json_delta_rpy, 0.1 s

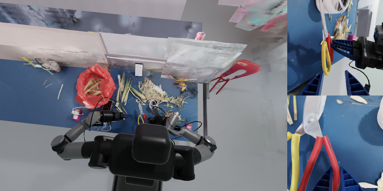R 255 -33 81, 21 52 -83, 53 -77 -35, 10. L 241 126 179, 18 -85 -49, 10 -48 87, 31. Camera 62 13 1364, 30 2 -96, 11 -99 2

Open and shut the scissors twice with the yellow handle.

{"right": {"position": {"x": -1.6, "y": -0.4, "z": -6.5}, "rotation": {"roll": -3.0, "pitch": -2.0, "yaw": 4.8}, "grip": 0.00}, "left": {"position": {"x": 3.7, "y": 9.3, "z": 3.6}}}
